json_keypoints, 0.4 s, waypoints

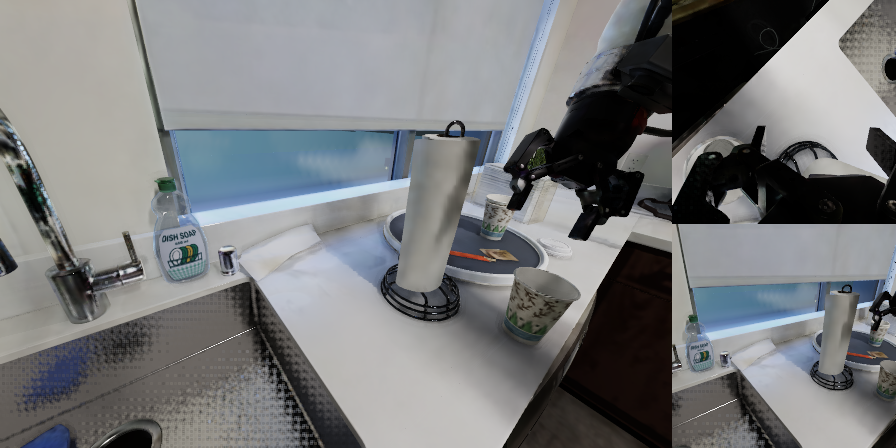R 398 138 231, -13 47 -87, 53 78 34, 84. Camera 233 509 352, 84 -36 -41, -38 -92 5
{"arm": {"points": [414.0, 81.6, 335.6, 370.5, 97.2, 213.2, 425.6, 178.2, 248.2]}}

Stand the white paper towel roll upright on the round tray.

{"arm": {"points": [448.6, 16.4, 350.7, 393.7, 83.5, 252.8, 482.8, 125.2, 286.6]}}
